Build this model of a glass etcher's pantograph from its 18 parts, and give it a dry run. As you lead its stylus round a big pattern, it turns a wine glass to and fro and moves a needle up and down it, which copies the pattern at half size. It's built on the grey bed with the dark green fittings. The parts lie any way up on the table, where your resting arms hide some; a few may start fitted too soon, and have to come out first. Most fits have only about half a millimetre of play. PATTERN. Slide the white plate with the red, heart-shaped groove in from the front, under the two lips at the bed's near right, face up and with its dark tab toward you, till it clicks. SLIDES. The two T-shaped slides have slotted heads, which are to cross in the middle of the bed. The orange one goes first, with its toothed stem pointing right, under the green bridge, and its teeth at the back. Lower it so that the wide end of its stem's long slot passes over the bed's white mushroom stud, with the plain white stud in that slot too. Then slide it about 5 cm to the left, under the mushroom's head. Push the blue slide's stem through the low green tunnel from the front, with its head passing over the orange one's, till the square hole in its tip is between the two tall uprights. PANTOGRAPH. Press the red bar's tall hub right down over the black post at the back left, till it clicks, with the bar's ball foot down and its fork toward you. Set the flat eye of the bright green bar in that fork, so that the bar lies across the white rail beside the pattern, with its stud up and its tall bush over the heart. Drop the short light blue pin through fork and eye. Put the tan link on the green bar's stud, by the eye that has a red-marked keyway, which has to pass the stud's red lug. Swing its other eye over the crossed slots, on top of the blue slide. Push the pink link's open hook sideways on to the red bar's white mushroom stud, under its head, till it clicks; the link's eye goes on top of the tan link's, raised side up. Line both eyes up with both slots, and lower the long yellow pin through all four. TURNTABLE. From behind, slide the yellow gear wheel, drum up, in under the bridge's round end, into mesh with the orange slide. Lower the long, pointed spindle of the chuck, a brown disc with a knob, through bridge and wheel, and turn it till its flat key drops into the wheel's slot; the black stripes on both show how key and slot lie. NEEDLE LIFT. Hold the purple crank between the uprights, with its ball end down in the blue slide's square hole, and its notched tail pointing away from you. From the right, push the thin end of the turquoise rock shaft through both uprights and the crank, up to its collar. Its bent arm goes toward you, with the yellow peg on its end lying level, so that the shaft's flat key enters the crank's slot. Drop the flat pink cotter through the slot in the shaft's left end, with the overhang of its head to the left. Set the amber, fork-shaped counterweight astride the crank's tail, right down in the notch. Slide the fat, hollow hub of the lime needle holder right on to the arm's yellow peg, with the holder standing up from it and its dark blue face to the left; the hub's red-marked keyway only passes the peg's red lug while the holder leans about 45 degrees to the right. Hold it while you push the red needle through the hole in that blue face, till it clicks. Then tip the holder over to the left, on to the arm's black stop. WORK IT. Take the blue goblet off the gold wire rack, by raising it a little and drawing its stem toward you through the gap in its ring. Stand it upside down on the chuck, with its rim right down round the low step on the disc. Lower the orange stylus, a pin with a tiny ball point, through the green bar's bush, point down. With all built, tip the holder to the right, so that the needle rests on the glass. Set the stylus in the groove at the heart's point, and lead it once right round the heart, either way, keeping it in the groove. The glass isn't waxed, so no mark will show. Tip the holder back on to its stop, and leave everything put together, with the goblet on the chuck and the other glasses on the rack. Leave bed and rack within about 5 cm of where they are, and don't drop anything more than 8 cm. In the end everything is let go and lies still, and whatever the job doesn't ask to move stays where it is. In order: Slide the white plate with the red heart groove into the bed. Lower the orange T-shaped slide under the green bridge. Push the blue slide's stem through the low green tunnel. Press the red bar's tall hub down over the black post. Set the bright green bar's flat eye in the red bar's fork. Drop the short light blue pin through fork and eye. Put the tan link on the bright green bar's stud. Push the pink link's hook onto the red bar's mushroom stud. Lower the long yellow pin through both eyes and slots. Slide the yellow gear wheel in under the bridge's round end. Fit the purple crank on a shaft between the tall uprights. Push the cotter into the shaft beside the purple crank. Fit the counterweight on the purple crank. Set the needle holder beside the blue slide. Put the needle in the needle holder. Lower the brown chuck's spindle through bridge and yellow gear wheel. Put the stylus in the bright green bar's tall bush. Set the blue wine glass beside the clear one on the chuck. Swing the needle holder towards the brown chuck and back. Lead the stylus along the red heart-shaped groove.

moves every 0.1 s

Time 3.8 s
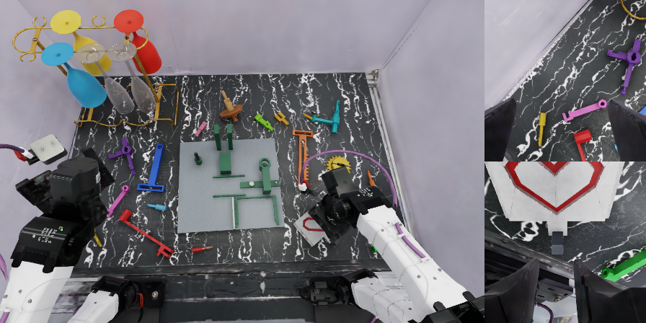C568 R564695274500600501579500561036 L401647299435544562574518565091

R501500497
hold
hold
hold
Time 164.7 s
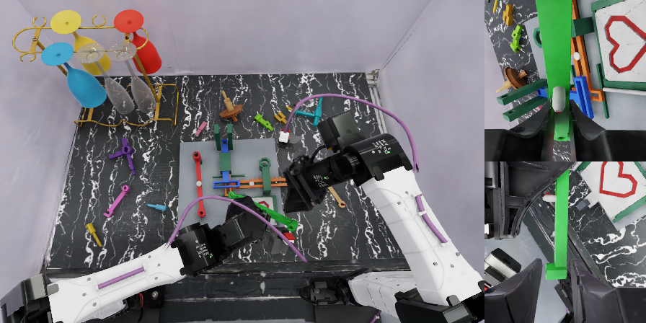C568 R526651284436576491552552568030 L505674289550570551481566428014

R529488488510481482500 L467542483475488517490
R528491491511480482500 L464543481473487518490
R522493501514482483500 L462543478472487518490
R518494510516483485500 L462541476471487518490
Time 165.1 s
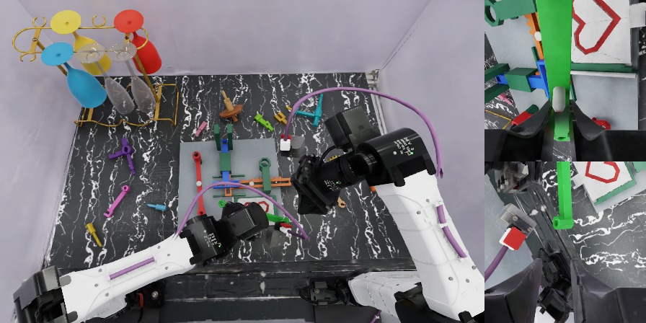C568 R531644283446584494544535583030 L498682286535585540485548413014

R514493516519485486500 L463540475472487518490
R512491520520485487500 L463538475472488518490
R510489520521486487500 L464535475474489517490
R509486521522486487500 L465532475475490515490
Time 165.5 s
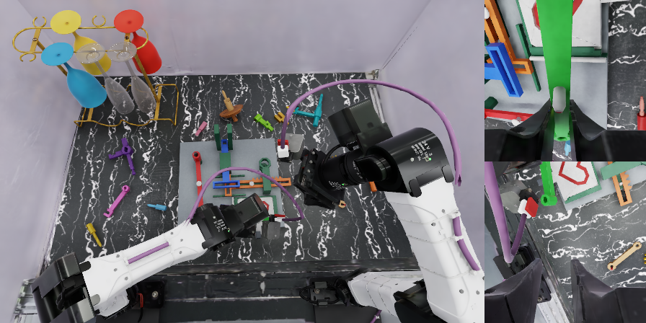C568 R533638287451587506532512594030 L492690283521595524492527404014

R507485519522487486500 L469527477478491514490
R506483517522487486500 L472523478480492512490
R504481513522488486500 L477518480482494511490
R502479511523488486500 L478516481484495510490
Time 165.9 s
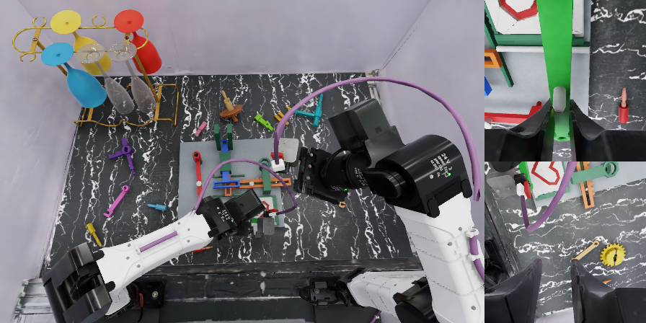C568 R532631289456588519518488598030 L487694280513598513498513401014

R498478504523488486500 L481516484487497509490
R495475498524488487500 L483517486488498509490
R490477487522489489500 L485519488489499510490
R487479481521490490500 L485521490490499510490
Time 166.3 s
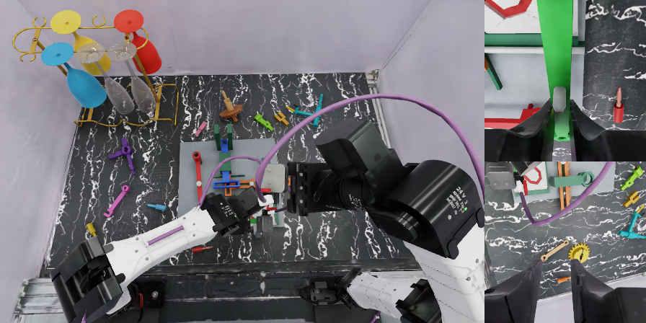C568 R528624284459586529498468595030 L486698280510599508500508400014

R487484481517492492500 L486519491491499510490
R485491480513495494500 L485517491491499509490
R485496479510498496500 L486515491491499509490
R483500476507499496500 L486515491491499509490
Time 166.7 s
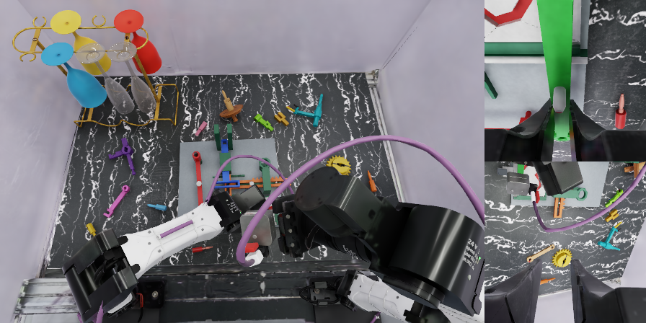C568 R521620274457584531481457589030 L486701280506600505501505400014

R487502482506502497500 L486513490492499508490
R490506487504504497500 L486511490492499507490
R492508491503506497500 L485509491493499507490
R493510491503505497500 L485508492493499507490
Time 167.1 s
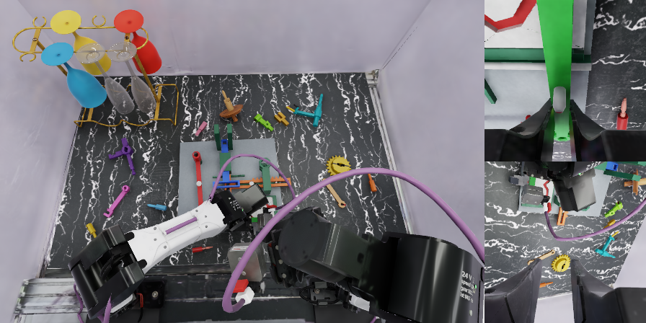C568 R517621266456584530476456586030 L486703281505600504502504400014

R493510492503505497500 L486508491493499507490
R495509495503505497500 L486508491493499507490
R495506498503505499500 L486507491493499506490
R496506499503506499500 L485507491493499506490
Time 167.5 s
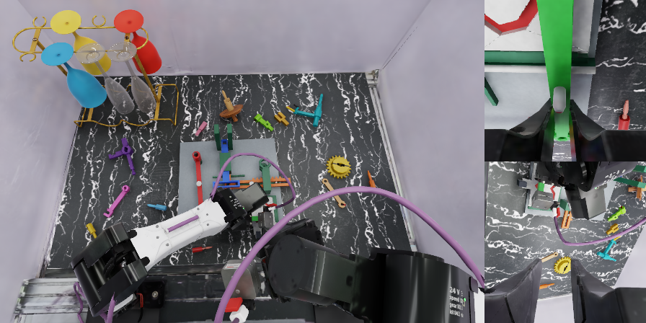C568 R516622262457585529473457586030 L486703282504600504503504400014

R496507500503505498500 L485507490493499506490
R495506499503505499500 L485507490493500506490
R495506499503505499500 L486507489493500506490
R496506501503505499500 L486507489493500507490
